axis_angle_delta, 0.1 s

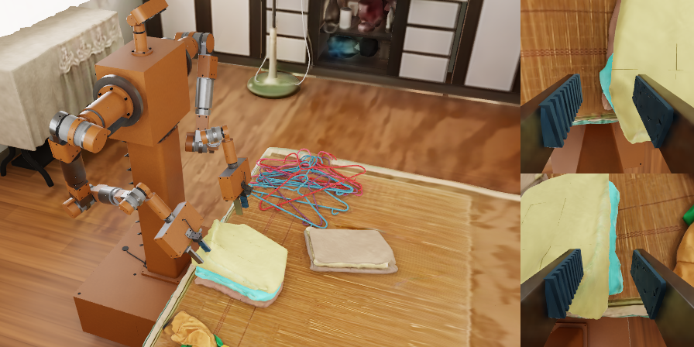R 304 -273 165, 57 11 -82, -6 -98 -18, 41. L 335 -10 168, 23 -10 -97, -2 -99 10, 42. Camera 915 -1411 1350, -28 78 -56, 94 34 0

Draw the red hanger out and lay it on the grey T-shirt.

right position: -0.1 -2.2 2.0; rotation: -0.69 -0.70 -0.20 0.5; gripper: 4.2
left position: 2.5 5.1 0.9; rotation: 0.52 -0.63 0.58 11.5; gripper: 4.2
